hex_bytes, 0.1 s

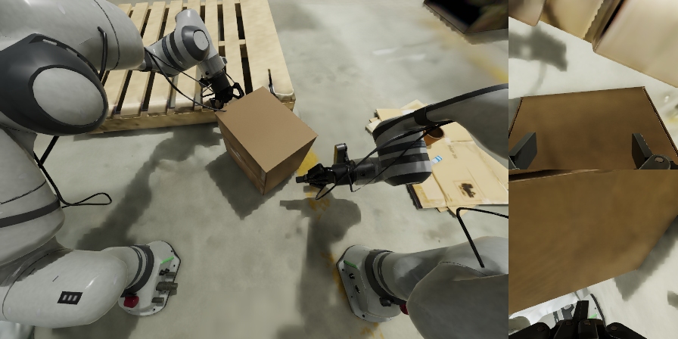R 161 561 210, -94 34 -1, 33 91 -25, 0. L -94 565 531, 36 87 -34, 80 -11 58, 88. Camera 701, -1 91 41, 100 1 0

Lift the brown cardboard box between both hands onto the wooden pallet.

81980781C82E8257F1FEE7E78028238037E17F9000
